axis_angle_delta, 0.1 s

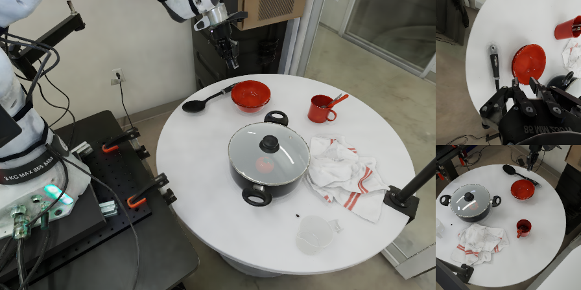R 687 247 158, 12 -41 -90, 7 -90 42, 32. Camera 141 -474 690, 36 56 -75, 82 -56 -3

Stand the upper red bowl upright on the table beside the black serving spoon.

position: 0.2 0.5 -0.5; rotation: 0.49 0.33 0.81 1.9; gripper: 3.2
